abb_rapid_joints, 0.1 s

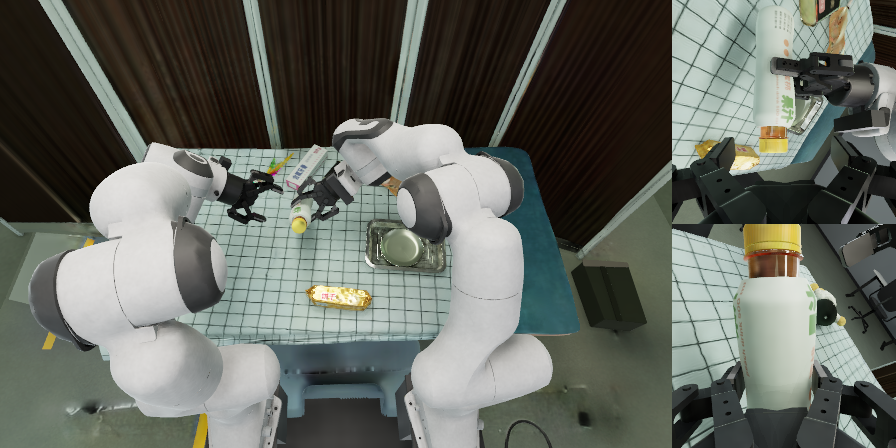R joints 8 34 10 -108 61 113 130, 506 103 127, -34 80 -50, 48 60 64, 54. L joints 6 -5 4 -140 -54 115 -31, 456 173 238, 5 -74 -67, 48 -57 67, 85. Camera -154 18 1123, 52 -1 -85, -3 -100 -1
T_ROB_R: MoveAbsJ [8.2,34.4,10.2,-107.7,61.1,113.4,130.4], vmax, fine, tool0;
T_ROB_R: g_MoveTo 53.9;
T_ROB_L: MoveAbsJ [6.4,-4.8,4.0,-140.2,-54.2,115.1,-31.4], vmax, fine, tool0;
T_ROB_L: g_MoveTo 85.0;

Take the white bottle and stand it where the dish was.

T_ROB_R: MoveAbsJ [6.7,31.6,11.8,-109.1,62.9,112.3,130.0], vmax, fine, tool0;
T_ROB_R: g_MoveTo 14.3;
